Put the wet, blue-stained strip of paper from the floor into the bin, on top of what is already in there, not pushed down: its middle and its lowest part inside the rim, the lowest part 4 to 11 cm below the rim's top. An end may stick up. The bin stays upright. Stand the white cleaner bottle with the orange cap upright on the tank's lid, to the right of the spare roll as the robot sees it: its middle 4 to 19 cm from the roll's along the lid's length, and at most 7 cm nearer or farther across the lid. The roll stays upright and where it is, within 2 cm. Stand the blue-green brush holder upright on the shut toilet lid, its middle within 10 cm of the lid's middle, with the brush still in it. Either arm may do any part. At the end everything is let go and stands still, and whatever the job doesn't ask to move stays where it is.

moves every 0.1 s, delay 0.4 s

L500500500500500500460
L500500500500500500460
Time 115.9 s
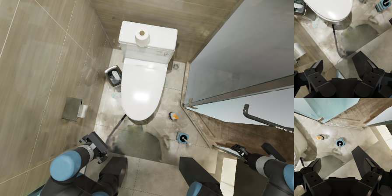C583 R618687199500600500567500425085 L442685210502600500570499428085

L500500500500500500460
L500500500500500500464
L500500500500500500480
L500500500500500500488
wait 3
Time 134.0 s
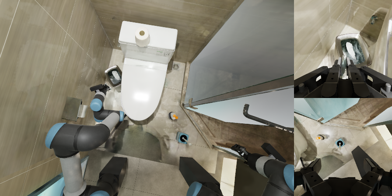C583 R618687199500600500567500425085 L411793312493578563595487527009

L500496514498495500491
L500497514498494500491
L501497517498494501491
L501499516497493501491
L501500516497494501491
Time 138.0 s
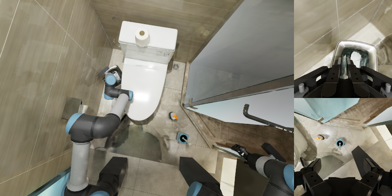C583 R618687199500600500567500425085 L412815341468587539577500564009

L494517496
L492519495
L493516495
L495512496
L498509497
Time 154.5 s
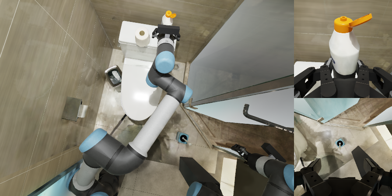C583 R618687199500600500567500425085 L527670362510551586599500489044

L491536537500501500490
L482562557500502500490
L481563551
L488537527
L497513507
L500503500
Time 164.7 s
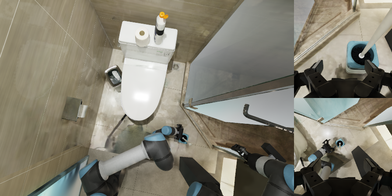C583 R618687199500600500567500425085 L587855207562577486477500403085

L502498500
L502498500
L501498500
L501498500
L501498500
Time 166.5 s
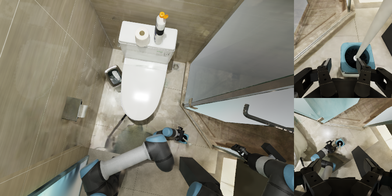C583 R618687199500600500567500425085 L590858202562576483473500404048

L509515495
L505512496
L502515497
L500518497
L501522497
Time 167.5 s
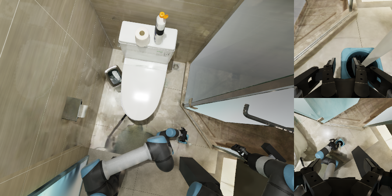C583 R618687199500600500567500425085 L598866200563576484474500403035

L495506498499500501466
L495506498499500501482
L495506498499500501482
L495506499500500501482
L496506499
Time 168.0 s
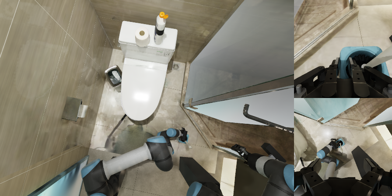C583 R618687199500600500567500425085 L600871200563576484474501403018

L495506499
L495506499
L495506498
L495501498
L495495499
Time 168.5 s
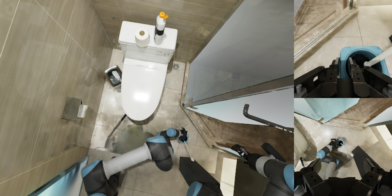C583 R618687199500600500567500425085 L600871199563576484474501403018

L495483500
L498471501
L496458507
L493450513
L488444521
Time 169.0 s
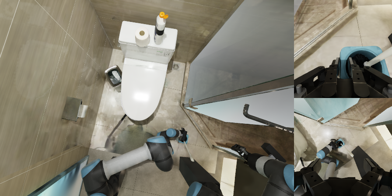C583 R618687199500600500567500425085 L599870199562577484474500403018

L486442524
L483442527
L482442527
L480443529
L480444529
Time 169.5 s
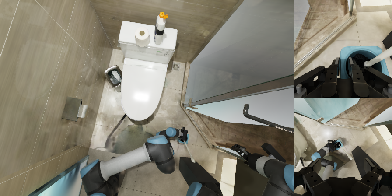C583 R618687199500600500567500425085 L594850204562577484475500403018

L478446530
L477447530
L476447532
L475447532
L474448532
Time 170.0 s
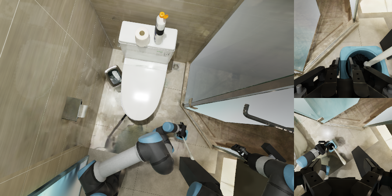C583 R618687199500600500567500425085 L585826216562577484475500403017

L473449532
L473450532
L472450532
L471451532500499499490
L471451533
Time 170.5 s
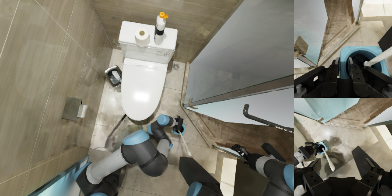C583 R618687199500600500567500425085 L573803230562577484475500403017

L470452533
L469452533
L468453533
L468453533
L468453534
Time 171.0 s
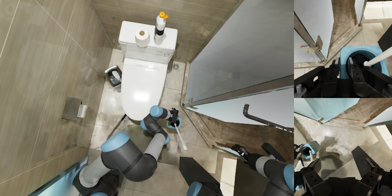C583 R618687199500600500567500425085 L560781245562577484476500403017

L468453534
L468453534500499500490
L467453534
L466453534
L466454534
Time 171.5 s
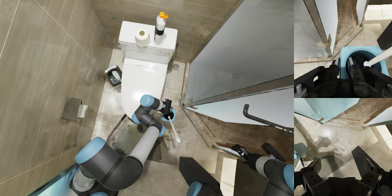C583 R618687199500600500567500425085 L545761260562577484475499403017

L466454533
L465454533501499499490
L465454533
L464454533
L466456531
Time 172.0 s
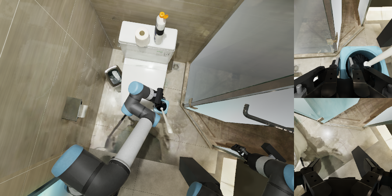C583 R618687199500600500567500425085 L529742275561577484476499403017

L468458529
L474464524
L477469521501499499490
L484477514
L488482511
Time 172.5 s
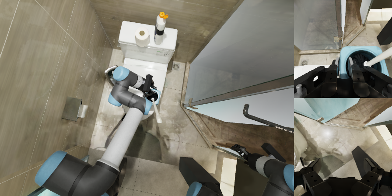C583 R618687199500600500567500425085 L513723289562577485477499403017

L495489505
L497493503
L500497500
L500497500
L500496500
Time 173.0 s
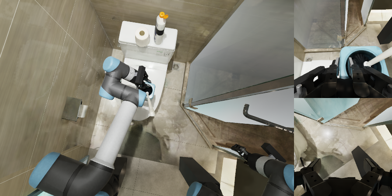C583 R618687199500600500567500425085 L505713297562577486478500402017

L500496500
L500497500
hold
hold
hold
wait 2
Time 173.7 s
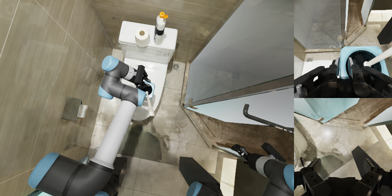C583 R618687199500600500567500425085 L504712297562577486478500402017

L492529509
L474593523
L455651527
L465614516
L474580504
L489534499
L492528498
L500506498
L500506498
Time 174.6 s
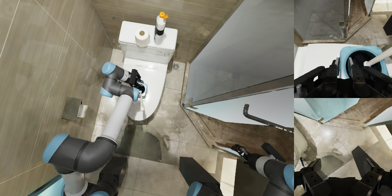C583 R618687199500600500567500425085 L492751305563577487478501402017

L500506498
L500506498
L500504498
L500503498
L500502499
hold
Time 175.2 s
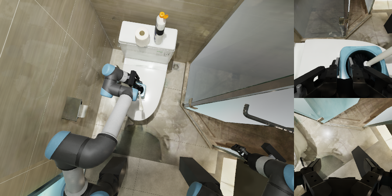C583 R618687199500600500567500425085 L490758305563577487478501402017

hold
L500502500
L500502500
L500503500
L500503500
L500503500
L500503500
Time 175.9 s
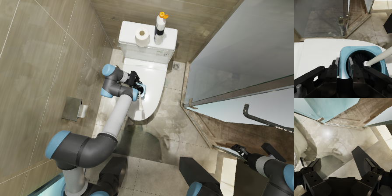C583 R618687199500600500567500425085 L490759305563577486478500402017

L500503500
L500504500
L500503500
L500504500
L500505499
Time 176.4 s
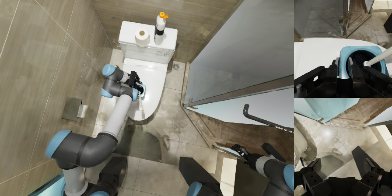C583 R618687199500600500567500425085 L490760305563577486478500402017

L499505499
L500500500
hold
hold
hold
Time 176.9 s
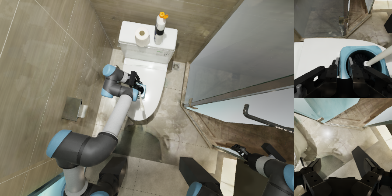C583 R618687199500600500567500425085 L490760305563577486478501402017

hold
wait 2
L500500500501500500518
L500500500501500500518
L500500500500500500518
L500500500500500500510
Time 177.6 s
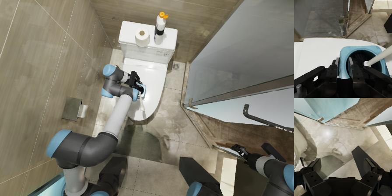C583 R618687199500600500567500425085 L490760305563577486478500402017

hold
hold
hold
hold
hold
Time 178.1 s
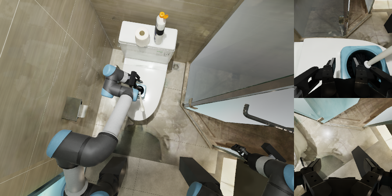C583 R618687199500600500567500425085 L490761305563577487478501402035

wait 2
L495485501
L490471502
L474458506
L462455509
L451454512
L450455513
L448456513501500499540
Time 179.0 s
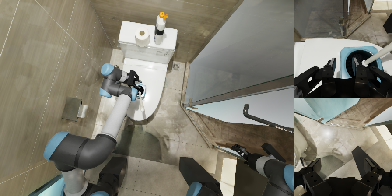C583 R618687199500600500567500425085 L488755305563577486478500402035

L448455513501500499540
L449457512501500500540
L451458512501500500536
L463468508501500500523
L474476506501500500510
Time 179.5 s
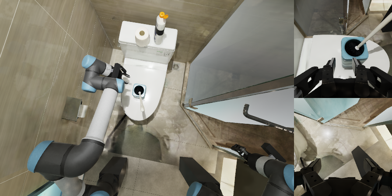C583 R618687199500600500567500425085 L466736310563576486478500402042

L488489503
L494493502
L498498500
L499498500
L499498500
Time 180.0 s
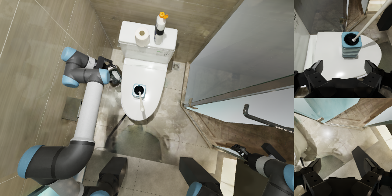C583 R618687199500600500567500425085 L449723314563576486478501402085

hold
hold
hold
hold
hold
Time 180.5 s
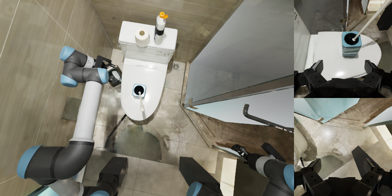C583 R618687199500600500567500425085 L448722314563577486478501402085

hold
hold
hold
hold
hold
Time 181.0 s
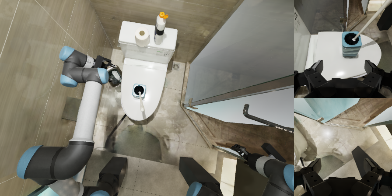C583 R618687199500600500567500425085 L448722314563577487478501402085

hold
hold
hold
hold
hold
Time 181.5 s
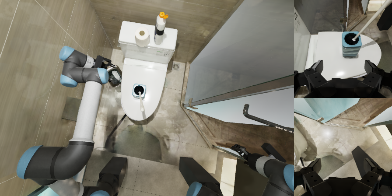C583 R618687199500600500567500425085 L448722314563577487478501402085

done
